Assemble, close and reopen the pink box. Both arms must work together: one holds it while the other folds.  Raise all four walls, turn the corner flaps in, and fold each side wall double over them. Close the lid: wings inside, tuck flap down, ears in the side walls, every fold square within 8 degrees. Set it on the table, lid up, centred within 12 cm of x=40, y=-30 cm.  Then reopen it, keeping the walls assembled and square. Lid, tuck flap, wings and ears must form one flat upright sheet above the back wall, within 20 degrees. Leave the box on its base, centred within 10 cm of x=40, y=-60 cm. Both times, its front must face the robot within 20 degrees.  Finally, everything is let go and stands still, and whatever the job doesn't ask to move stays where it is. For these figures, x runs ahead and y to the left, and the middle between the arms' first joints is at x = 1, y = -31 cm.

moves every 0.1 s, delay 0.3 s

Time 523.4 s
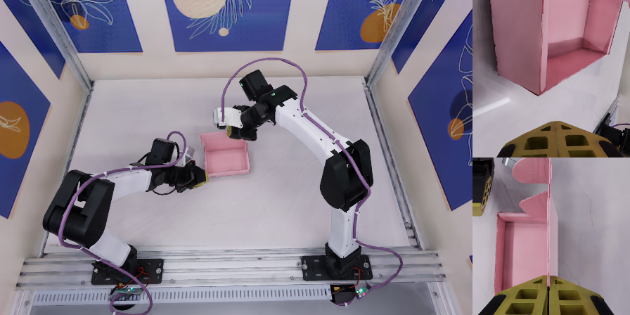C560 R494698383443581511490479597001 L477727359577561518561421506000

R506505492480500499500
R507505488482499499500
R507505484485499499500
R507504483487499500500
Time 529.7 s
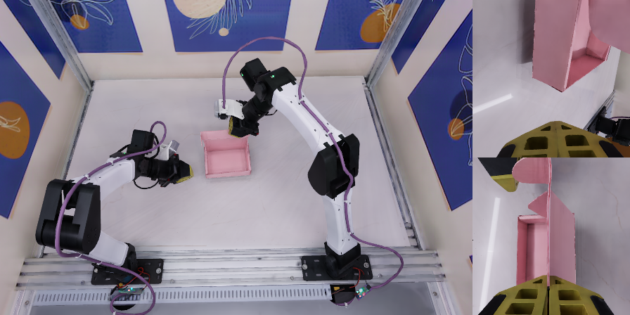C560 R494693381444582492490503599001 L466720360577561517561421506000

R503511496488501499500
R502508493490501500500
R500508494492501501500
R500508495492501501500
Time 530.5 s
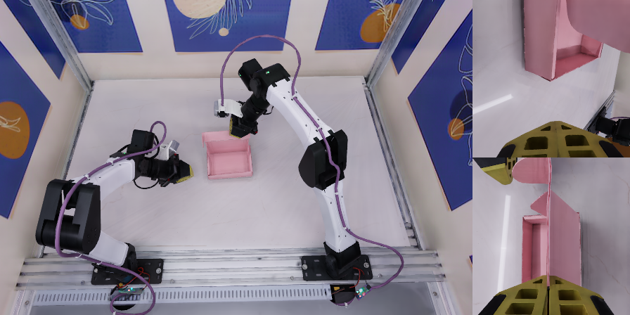C560 R495698382447584485493513599001 L466720360577561517561421506000

R498493502518501504500
R495489507523501504500
R492489509524500504500
R492491510524500504500
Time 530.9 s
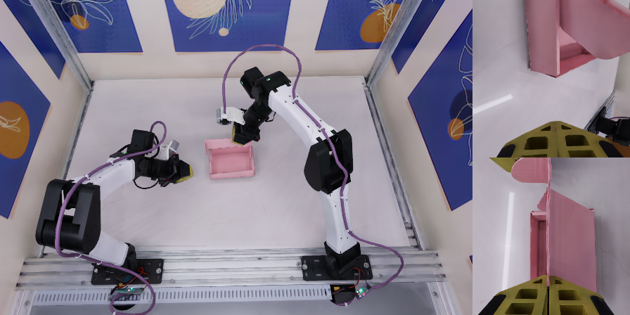C560 R497703378449584485493514599001 L466720360577561517561421506000

R493493511523501504500
R494493512518501503500
R494492514513501503500
R493492514509501503500
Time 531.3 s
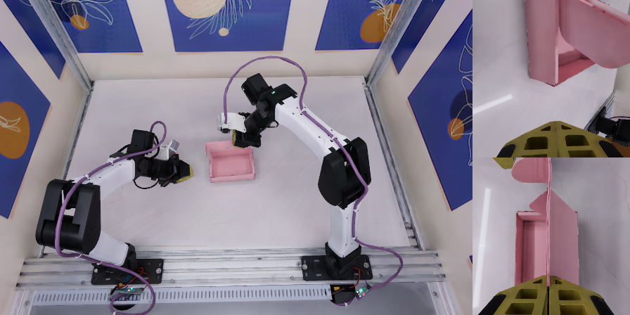C560 R497702376447585500492495600001 L466720360577561517561421506000

R495494509506501502500
R496495506504501501500
R497494505503500501500
R497495503503500501500
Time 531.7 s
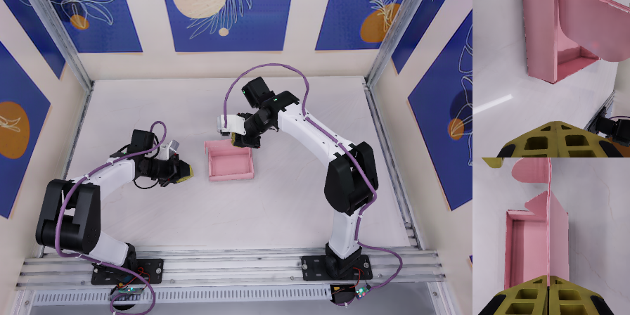C560 R497701378446583509492484598001 L466720360577561517561421506000

R498495503
R498495502
R499496501
R499497500
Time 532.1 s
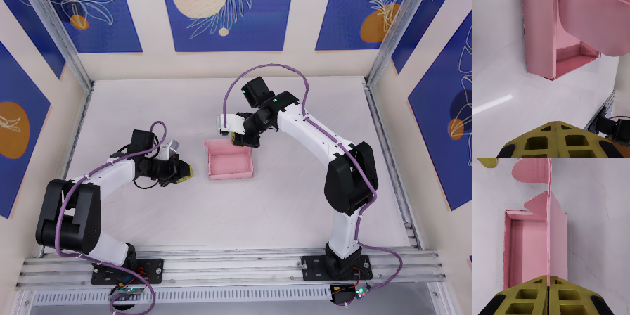C560 R496701379446583511493482598001 L466720360577561517561421506000

R499498500
hold
hold
hold
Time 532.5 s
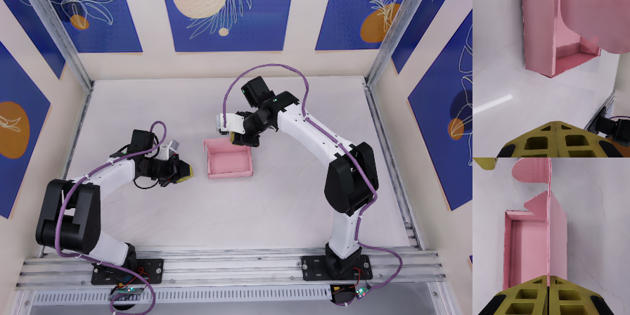C560 R496700379445583512493481598001 L466720360577561517561421506000

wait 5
L505500499506498505500
L509500499513497511500
L513499497518496515500
L515498494521496517500
L512499498522493518500
L509501501522492519500
L507501502523491519500
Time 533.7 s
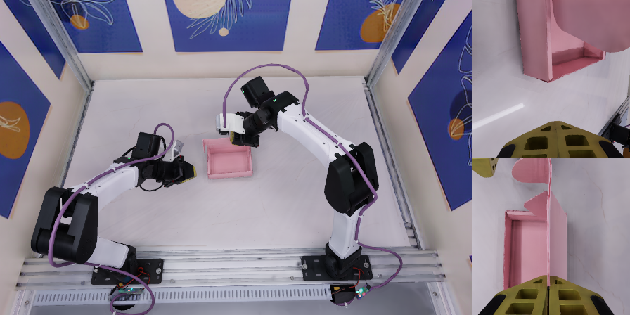C560 R496700379445583512493481598001 L469719359571566525569427498000

L506499504524490519500
L505498504525489518500
L504496506525489518500
L505498514525489517500
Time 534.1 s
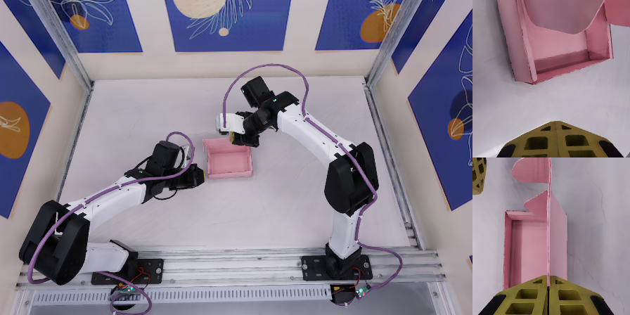C560 R496700379445583512493481598001 L475720357557572540581443486000

L507500521525489516500
L509505525524489516500
L512504526524490516500
L509493522520492510500
